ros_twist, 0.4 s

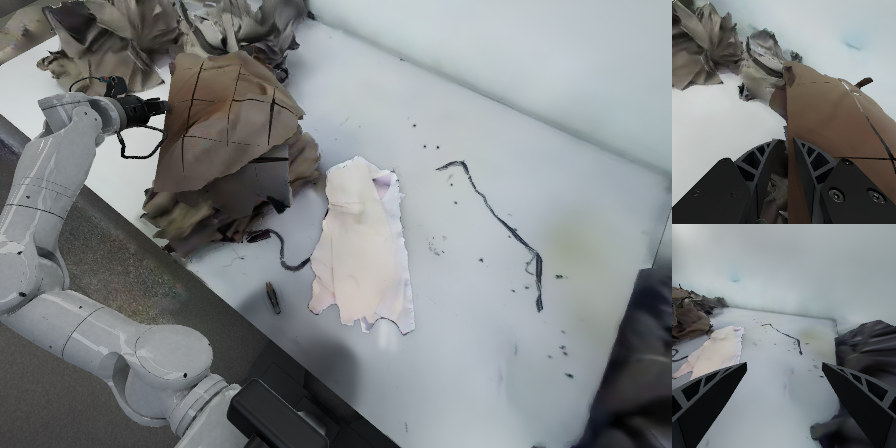R 255 -410 308, 89 36 -28, 38 -93 0, 89. L 410 732 326, 77 28 -57, 53 -79 32, 26. Camera 124 -44 963, 38 28 -88, 60 -80 0

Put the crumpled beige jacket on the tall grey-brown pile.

right_twist: {linear: {x: 0.000, y: 0.000, z: 0.000}, angular: {x: 0.00, y: 0.00, z: 0.00}}
right_gripper: {position: 0.089}
left_twist: {linear: {x: -0.094, y: 0.001, z: 0.148}, angular: {x: -0.01, y: 0.00, z: 0.01}}
left_gripper: {position: 0.063}
